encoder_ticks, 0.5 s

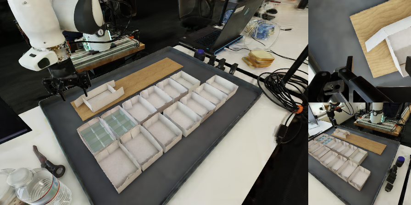R joints -4 19 -31 -136 21 153 -30, 401 -308 63, 0 -2 -100, 36 93 -2, 76. Camera 919 -362 469, -52 47 -72, 66 75 1
2008,2262,1690,496,2285,3794,1702,76

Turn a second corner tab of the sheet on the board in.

2023,2244,1678,488,2282,3778,1734,76
